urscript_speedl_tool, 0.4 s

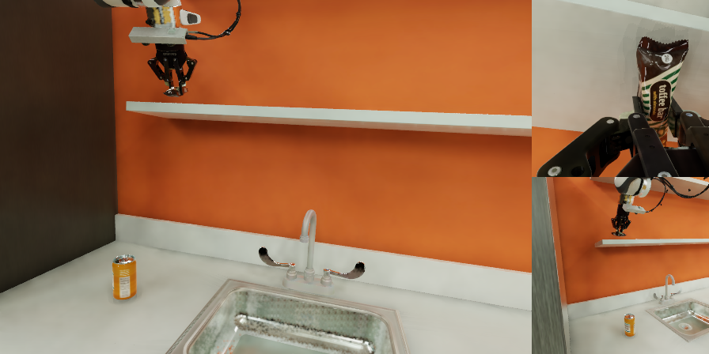R -265 -101 904, 4 90 44, -100 2 4, 25. Camera 453, 1 16 99, 100 -5 0

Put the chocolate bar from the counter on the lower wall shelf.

speedl(in_tool([-0.012, -0.005, 0.018, 0.00, 0.00, 0.01]), a=5)
rq_move(254)
